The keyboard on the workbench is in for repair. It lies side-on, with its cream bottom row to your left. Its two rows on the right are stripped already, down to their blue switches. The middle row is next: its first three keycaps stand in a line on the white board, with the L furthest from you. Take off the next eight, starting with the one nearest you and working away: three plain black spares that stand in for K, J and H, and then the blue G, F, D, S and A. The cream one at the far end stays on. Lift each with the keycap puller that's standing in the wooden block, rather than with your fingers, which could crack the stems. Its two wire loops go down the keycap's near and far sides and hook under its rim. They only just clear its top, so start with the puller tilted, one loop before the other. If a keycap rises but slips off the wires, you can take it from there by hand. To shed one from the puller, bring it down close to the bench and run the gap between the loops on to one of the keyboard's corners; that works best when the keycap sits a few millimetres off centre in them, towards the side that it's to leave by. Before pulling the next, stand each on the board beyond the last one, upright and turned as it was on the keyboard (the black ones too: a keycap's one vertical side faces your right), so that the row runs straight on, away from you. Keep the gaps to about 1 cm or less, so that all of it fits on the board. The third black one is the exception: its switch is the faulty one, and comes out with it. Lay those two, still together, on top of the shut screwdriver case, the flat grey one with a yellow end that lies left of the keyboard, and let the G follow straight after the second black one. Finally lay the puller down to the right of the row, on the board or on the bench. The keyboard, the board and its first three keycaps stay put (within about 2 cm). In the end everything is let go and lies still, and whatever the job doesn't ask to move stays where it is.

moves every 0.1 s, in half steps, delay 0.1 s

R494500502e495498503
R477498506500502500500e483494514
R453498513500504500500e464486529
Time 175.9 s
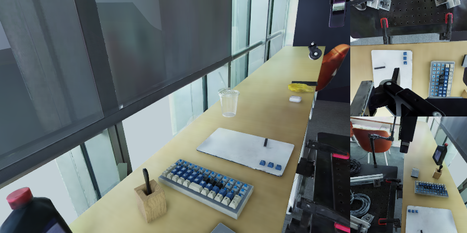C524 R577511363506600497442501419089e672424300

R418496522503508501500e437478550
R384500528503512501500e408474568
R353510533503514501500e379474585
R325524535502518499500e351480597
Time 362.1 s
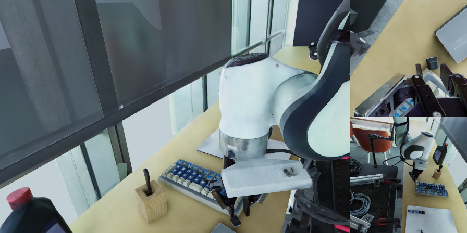C524 R527605340500600500400500491032e592447328

R504494499
R504494499
R504494499
R504494499
R504494499
R504494499
R504494499
R504494499
R504496499
R506496498
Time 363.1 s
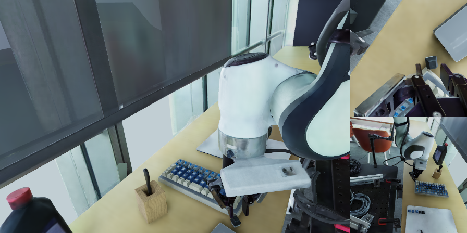C524 R527604340500600500400500491032e592447328

R506498498
R506500498
R504500499
hold
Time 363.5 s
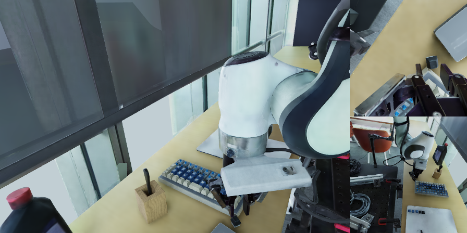C524 R527604340500600500400500491032e593446328

hold
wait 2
R496500498500490500493
R493500497500478500493
R489502495500466500494
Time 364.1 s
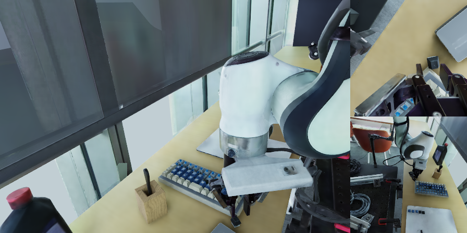C524 R528604340500600500401500490028e593446328

R487502495500458500500
R486502497500468500500
R487502502498478501500
R489502505498486501500
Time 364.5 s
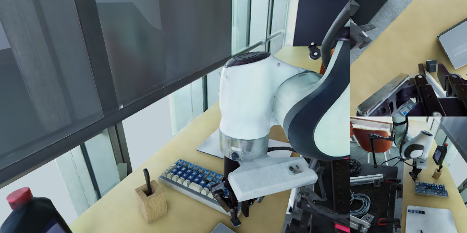C524 R527604339500600500403500476025e593446328

R487502506498490501500
R487502506500492500500
R488502503500492500500
R489502502
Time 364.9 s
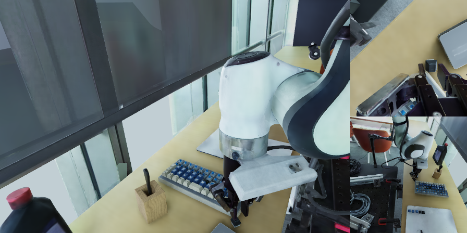C524 R527604339500600500404500473025e593446328

R492504503
R497506502
R498508501
R499508498
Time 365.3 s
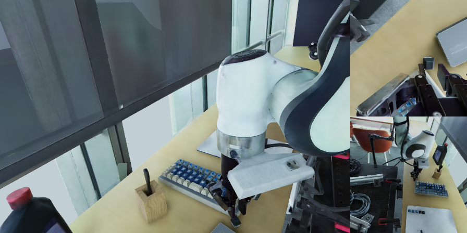C524 R526603339500600500404500471025e593446329

R499508498
R499506498
hold
hold
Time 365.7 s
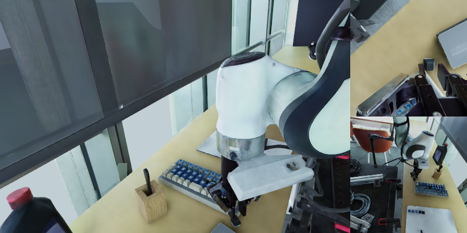C524 R526604339500600500404500471025e592447329

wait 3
R500508500500502500500
R500516500
R500520500500504500500
R498524501
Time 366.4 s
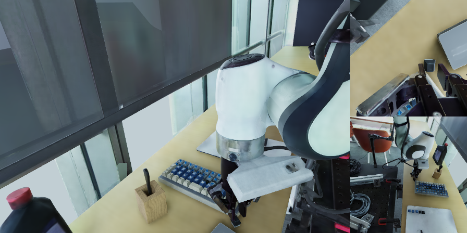C524 R526605339501600500404501471025e592448329

R496524501
R496524501
R494524502501504504500
R494520502501504504500
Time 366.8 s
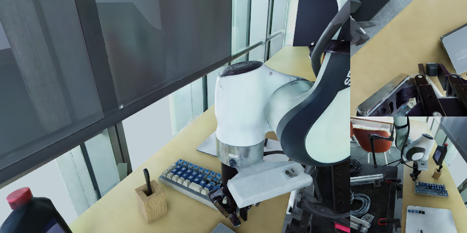C524 R527608339502600499404502471025e590449330

R494514502501504504500
R493508505501504504500
R493502505501504504500
R493502505501504504500
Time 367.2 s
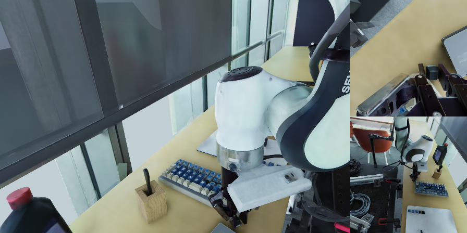C524 R527610339502600499404501471025e589451330

R497502502
R499502503
hold
hold
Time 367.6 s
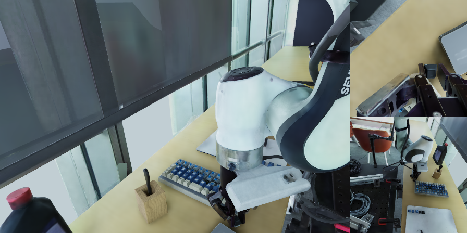C524 R526610339500600499404500472025e589451330

hold
hold
hold
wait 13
R500498500500500500475
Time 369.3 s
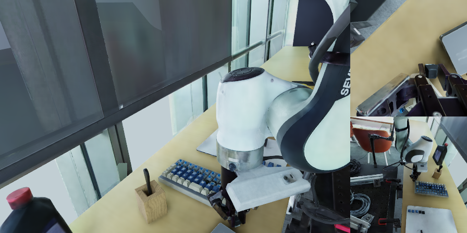C524 R526610339500600499404500473025e589451330

R500498500500500500475
R500498500500500500477
R500498500500500500484
R500498500500500500484
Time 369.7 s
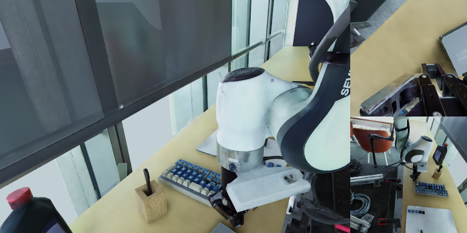C524 R526610339500600499404500473016e589451330

R500498500500500500484
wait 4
R500484500
R502470499
R502446499
R503428498
R498418487501506497490
R496418476499514496490
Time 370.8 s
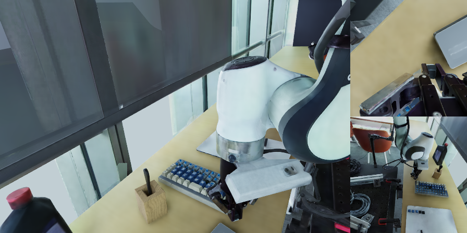C524 R525604339498600500404498473016e592447329

R482442459499526496490
R471468447499538496490
R463492443499546496490
R456508446500550493490
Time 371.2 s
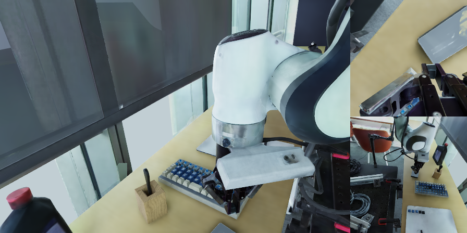C524 R521595333497600499401497485016e596442325

R463512467500538493490
R460524477501534494490
R462532483501530494490
R463538484501530494490
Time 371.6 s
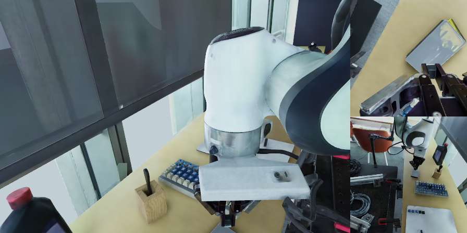C524 R517594326497600499400497503016e595443320

R465536485501526494490
R473538492501518494490
R479538497501512494490
R485538503501508494490
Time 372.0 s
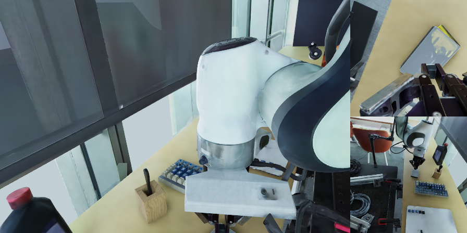C524 R514597323497600499401497513016e592446318

R486538505501508494490
R486538505501506494490
R483538504502506496490
R483532504502506496490
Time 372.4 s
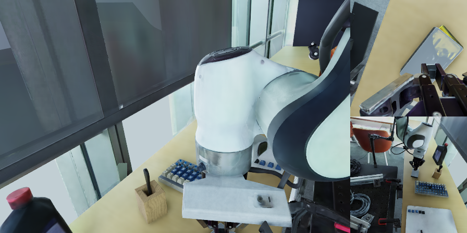C524 R514600323499600499401499515016e590448318

R485526503501506497490
R485522503
R485518503
R485518503
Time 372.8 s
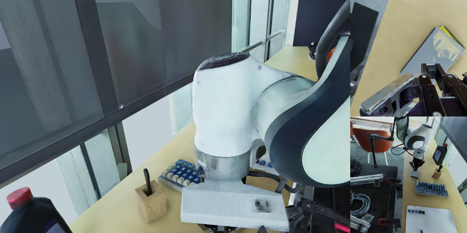C524 R514601323499600499401499515016e589449318

R486518505
R488518503
R492514503
R497508502
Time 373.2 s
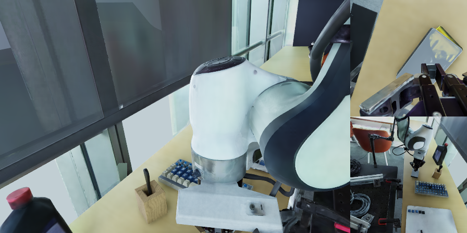C524 R512603323499600499401499517016e588450318

hold
R503496501
R504494502
R504494502
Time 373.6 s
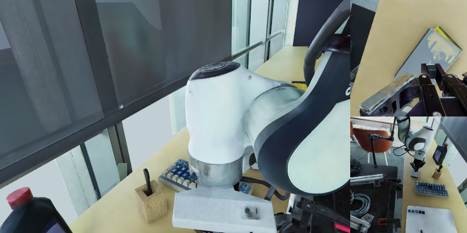C524 R511604323500600499402500517016e587452318

R506494501
R504494499
R504494499
R504494499
R504494499
R504494499
R504496499
R504498499
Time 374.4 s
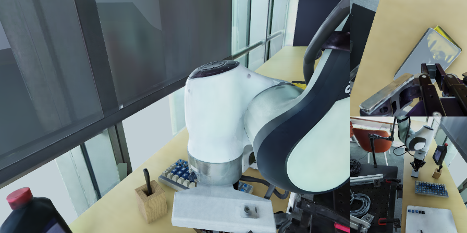C524 R511603324500600499401500517016e587451318

R506500501
R506500501
R504500499
hold
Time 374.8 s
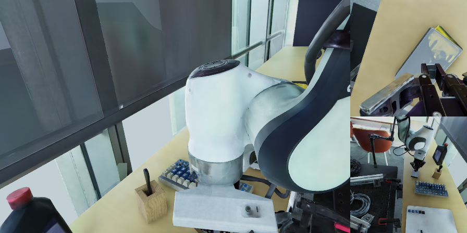C524 R512603324500600499401500517016e587451318

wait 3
R498506501
R498512501
R497516499
R497520499
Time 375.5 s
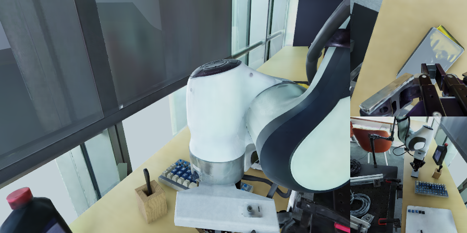C524 R513603323500600499401501517016e587451318

R496520501
R493518500
R491518501
R490516500
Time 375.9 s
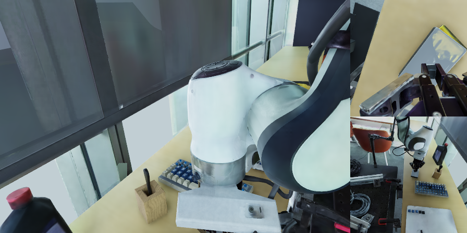C524 R513604323501600499401501517016e587451318

R490516500
R490516500
R490516500
R488512501
R490508500
R490502500
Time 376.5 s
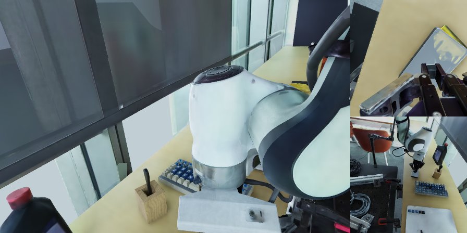C524 R513606324500600500401500517016e587452318

R493500500
R494498499
hold
hold
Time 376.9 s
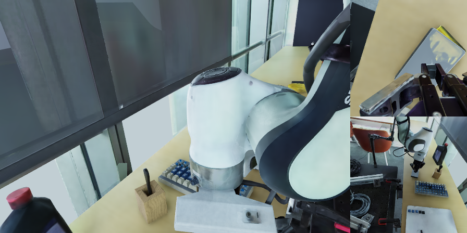C524 R512606324500600500401500517016e586453318

hold
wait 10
R503498501502500499516
R503498501502500499516
R503496501502500499516
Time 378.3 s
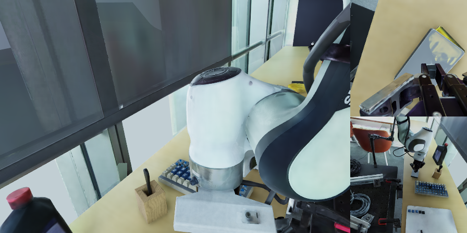C524 R512606323500600500401500517019e586453318

R503494501502498499509
R501480502
R502468503
R502444503
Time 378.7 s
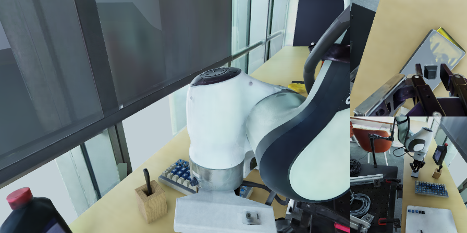C524 R512606323500600500401500517032e586452318

R502422503
R492422513500490500500
R486428522500482500500
R469434540500468500500
